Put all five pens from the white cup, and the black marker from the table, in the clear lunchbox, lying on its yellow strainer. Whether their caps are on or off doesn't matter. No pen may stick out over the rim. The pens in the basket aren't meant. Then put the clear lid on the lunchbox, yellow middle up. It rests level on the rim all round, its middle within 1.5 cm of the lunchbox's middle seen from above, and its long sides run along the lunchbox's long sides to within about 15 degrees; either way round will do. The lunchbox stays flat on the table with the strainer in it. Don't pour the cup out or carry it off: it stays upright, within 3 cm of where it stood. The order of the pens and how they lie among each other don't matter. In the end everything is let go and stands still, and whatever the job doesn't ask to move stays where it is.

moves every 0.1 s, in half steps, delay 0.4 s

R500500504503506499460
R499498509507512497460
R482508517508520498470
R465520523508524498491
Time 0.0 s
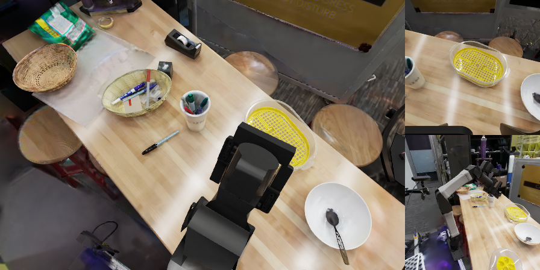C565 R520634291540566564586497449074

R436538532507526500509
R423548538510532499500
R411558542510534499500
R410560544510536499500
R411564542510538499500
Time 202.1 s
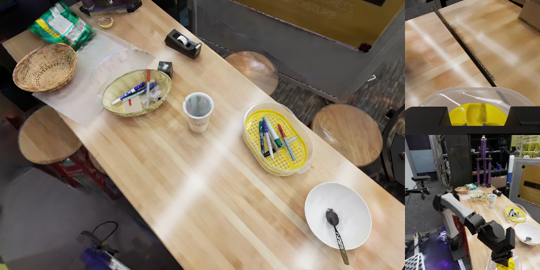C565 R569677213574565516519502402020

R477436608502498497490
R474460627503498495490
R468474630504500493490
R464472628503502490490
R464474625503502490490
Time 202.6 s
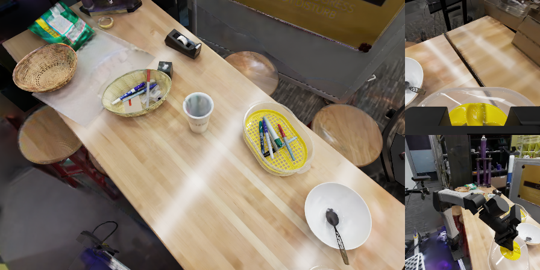C565 R569654222576563516521499402020

R466478625505502491490
R471480625505504491490
R478482629507504492490
R486484634507504492490
R490480636507502492490
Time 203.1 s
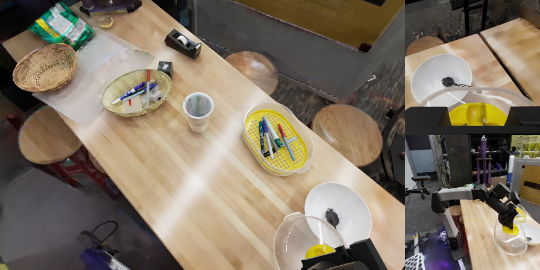C565 R560653252573564524532498405020

R492478636508502491490
R493476639508502491490
R493478639510502492490
R494482641509502494490
R492486640508500495490
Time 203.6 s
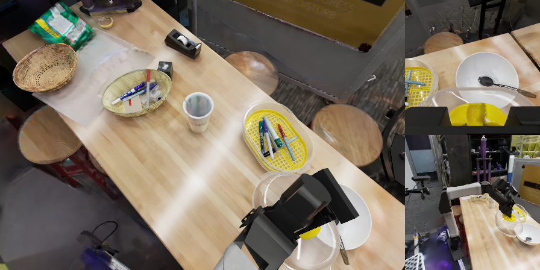C565 R554656278571565527538497408020

R492486640508500495490
R495490635508498495490
R498494630509498496490
R509502608510500495490
R518510590513500494490
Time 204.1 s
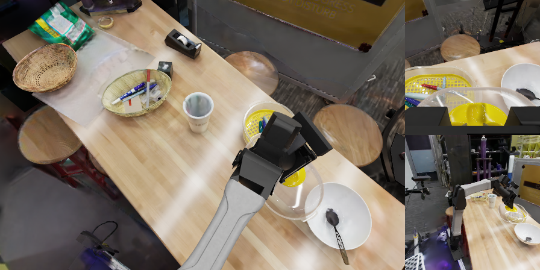C565 R551658308570565530543495410020

R522518565510502495490
R523516554510502495490
R522504548513502494490
R519496542513500494490
R514496534512500496490
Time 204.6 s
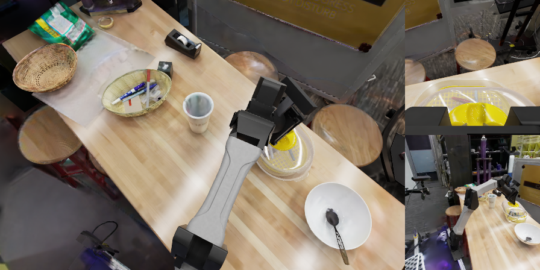C565 R551664332569564534547496412020

R515500530509500496490
R512502526509500496490
R511504525507500497490
R508504521507500497490
R509504520505500499490
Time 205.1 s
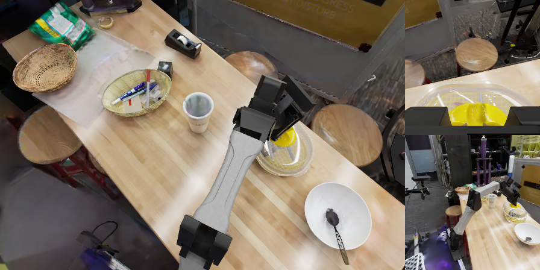C565 R553666336570563534546496411020

R507504519
R507504519
R506504518
R506504518
R505504515
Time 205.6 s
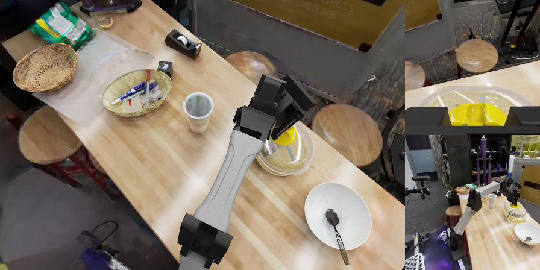C565 R554666337570562534546497411020

R503504511
R500504504
R496504502
R496504502
R497502501
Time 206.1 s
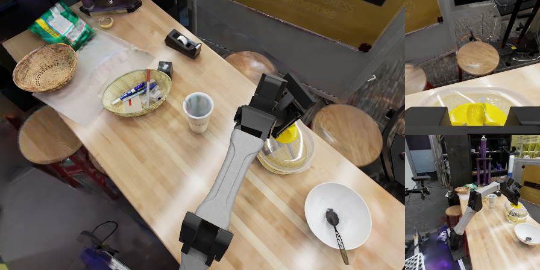C565 R555667339571561535546498411019

R497504501
R497502501
hold
R497502501500500500516
R497502501500500500516
R498502499500500500515
hold
R499500495
R497500493
R498500492
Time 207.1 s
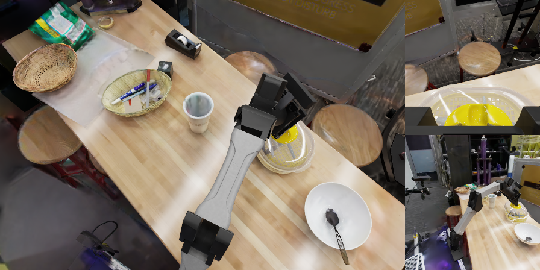C565 R555667340571561536546499411035

R496500491
R497496493
R499492495500500500500
R500482496502500497500
R500474496505500496500
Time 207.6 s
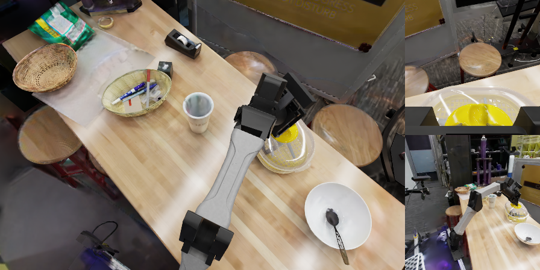C565 R555667340571560536546499411034

R502460497509500494500
R504444498512502491500
R492428490516504489500
R482412484523504486500
R460400473523504486500
R447388468524504484500
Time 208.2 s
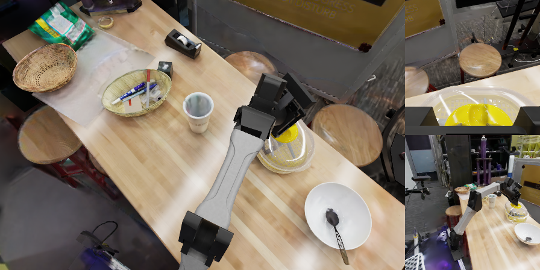C565 R555667340571560537546500411034

R445382471526506483500
R447388468526506483500
R459404471523506486500
R468420471517506487500
R481434481513504489500
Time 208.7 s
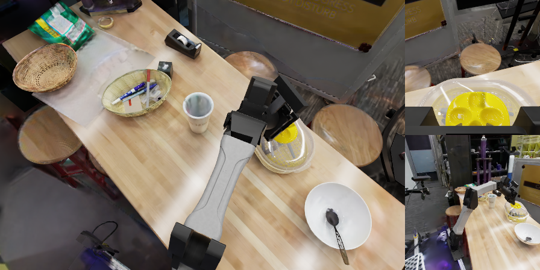C565 R546661336572557539547501412034

R488444486512502491500
R495450490511502493500
R500450488511504493500
R502446492512504491500
R502446492512504491500
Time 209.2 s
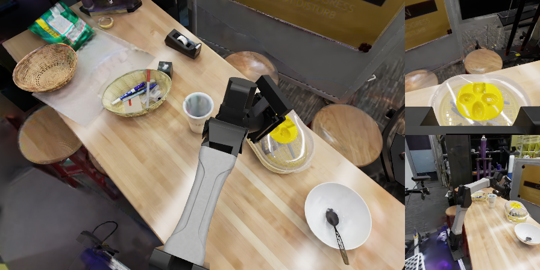C565 R538654332573553542548504412034

R502446492512504491500
R502446492512504491500
R502450492511504493500
R503460495510502495500
R503474499507502497500
R502488504
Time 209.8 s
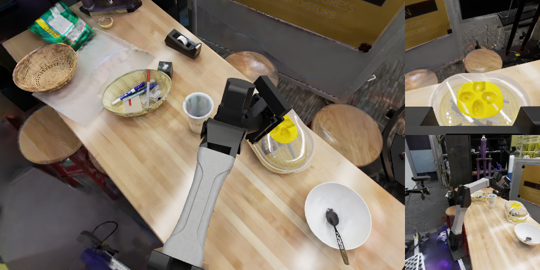C565 R538653331574552542547504412034

R502498504
R501504503
R501510503
R501510503
R501510503
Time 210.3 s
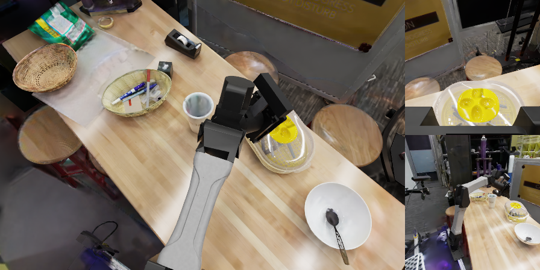C565 R538647331576548544546507412034

R501510503
R501510503
R501512503
R501512503
R499514502
R499512502
R498508499
R498504499
hold
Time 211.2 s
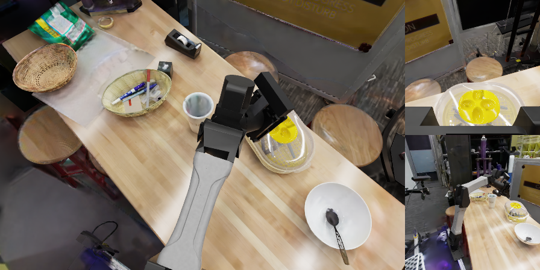C565 R538646331576548544546508412034

hold
hold
hold
hold
hold
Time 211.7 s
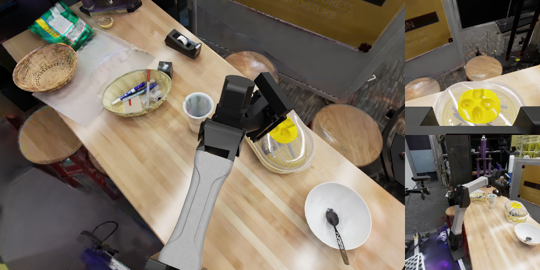C565 R538648331576548543546507411034

hold
hold
hold
hold
hold
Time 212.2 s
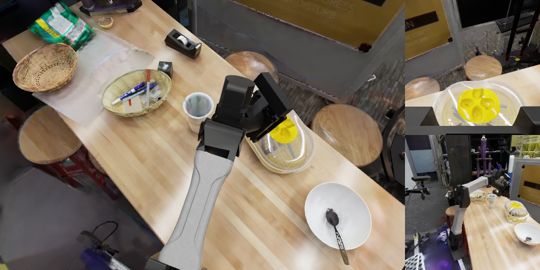C565 R538648331576548543546507411034

hold
hold
hold
hold
hold
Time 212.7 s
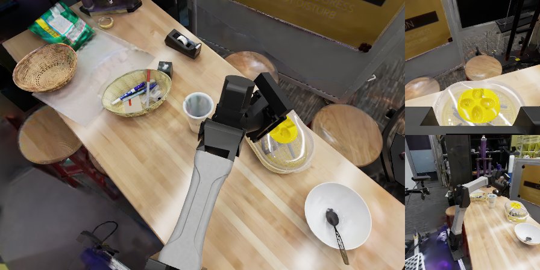C565 R538648331576548543546507411034

done
